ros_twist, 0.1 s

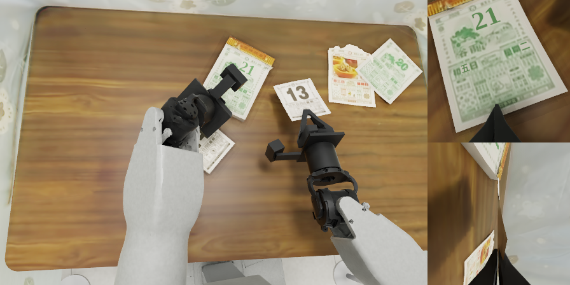R 444 -172 81, 94 -9 -34, 35 7 94, 2. L 503 17 41, 43 -49 -76, -81 -58 -8, 0. Camera 279 123 634, 21 -14 -97, -12 -99 12

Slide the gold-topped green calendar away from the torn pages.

right_twist: {linear: {x: 0.012, y: -0.068, z: 0.010}, angular: {x: -0.05, y: -0.05, z: -0.28}}
right_gripper: {position: 0.000}
left_twist: {linear: {x: 0.093, y: -0.075, z: 0.024}, angular: {x: 0.02, y: -0.09, z: -0.19}}
left_gripper: {position: 0.000}
